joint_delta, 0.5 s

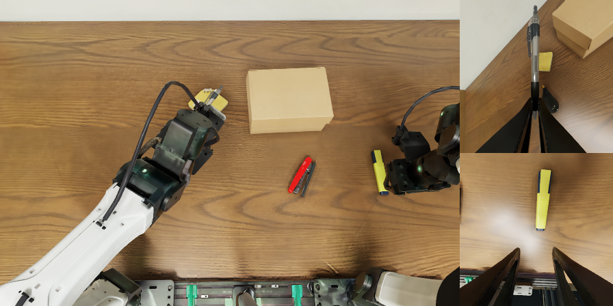R joints -23 87 58 -60 -2 -30, 234 -346 96, 0 2 -100, 9 -100 -2, 45. L joints -32 76 48 -21 -20 17, 333 118 165, 71 -2 -70, -46 -77 -44, 10. Camera 66 34 789, 33 -1 -94, -1 -100 0

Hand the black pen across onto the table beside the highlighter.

R574462600378416342499 L359469448583416677490
